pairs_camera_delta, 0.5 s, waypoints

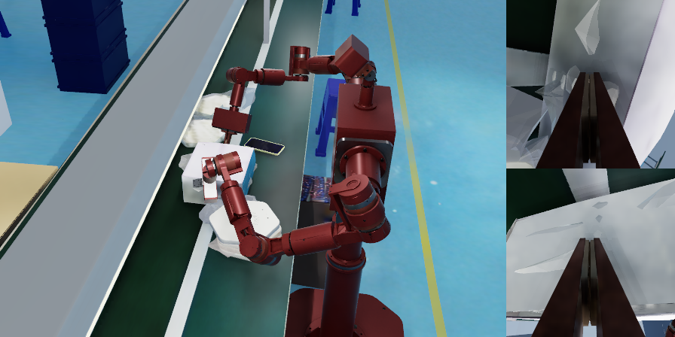R -105 -85 2217, -21 97 6, 92 22 -33, 0. L -155 62 1991, -9 22 97, -9 -97 21, 0. Camera 1300, 0 -83 -56

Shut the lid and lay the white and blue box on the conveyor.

R: position x=-32 y=+2 z=-5 rotation rx=-0.4 ry=+2.1 rz=+1.9 | L: position x=-29 y=-2 z=-1 rotation rx=+0.8 ry=-2.7 rz=-1.8
